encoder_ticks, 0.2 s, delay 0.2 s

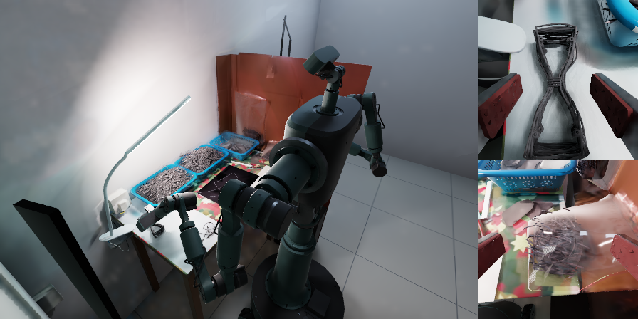R joints 69 -84 71 131 -18 -61 -158, 321 -419 98, 77 0 -64, -1 -100 -1, 86. L joints -91 -83 115 -117 9 78 -23, 520 378 52, 64 -3 -77, -6 -100 -1, 54. Camera -176 701 826, 48 -67 -56, -81 -59 0
2833,1098,2855,3534,1839,1356,251,86,1013,1104,3359,716,2149,2935,1786,54

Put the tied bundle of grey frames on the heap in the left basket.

2828,1100,2859,3532,1841,1362,251,86,1022,1098,3353,760,2159,2888,1780,51
